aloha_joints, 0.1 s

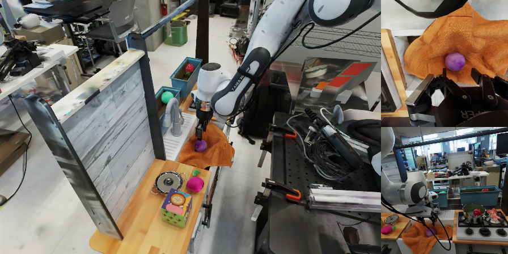R joints -22 64 9 -92 -20 159 0, 635 -138 180, 5 0 -100, 0 100 0, 63. Camera 437 581 883, 25 -71 -66, -94 -34 1
[-0.392, 1.118, 0.165, -1.608, -0.348, 2.774, 0.001, 0.71]

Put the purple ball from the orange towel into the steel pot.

[-0.384, 1.149, 0.158, -1.581, -0.349, 2.781, 0.004, 0.71]
